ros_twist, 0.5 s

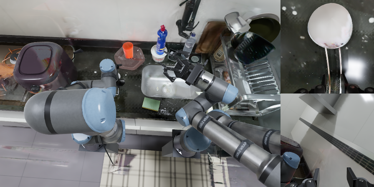R 293 -82 450, 48 88 7, 72 -43 54, 48. L 348 183 28, 10 -1 -99, 19 -98 2, 26. Camera -125 -11 1005, 40 2 -91, 6 -100 0

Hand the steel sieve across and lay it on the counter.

right_twist: {linear: {x: 0.000, y: 0.000, z: 0.000}, angular: {x: 0.00, y: 0.00, z: 0.00}}
right_gripper: {position: 0.048}
left_twist: {linear: {x: 0.000, y: 0.000, z: -0.006}, angular: {x: 0.00, y: 0.00, z: 0.00}}
left_gripper: {position: 0.054}
